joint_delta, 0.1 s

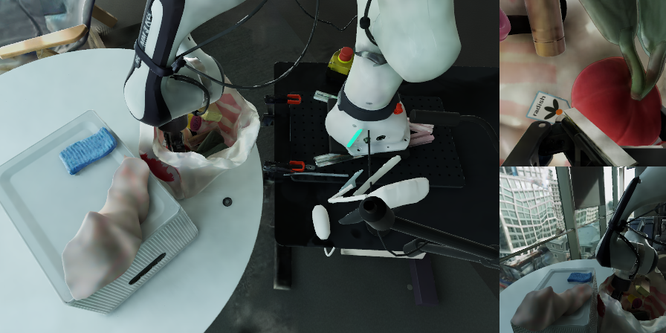R joints 16 20 1 -141 64 163 -70, 461 136 49, 10 31 -95, -43 87 24, 67. Camera 243 514 777, 3 -45 -89, -100 -7 0

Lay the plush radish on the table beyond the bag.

R505486493492485487519460
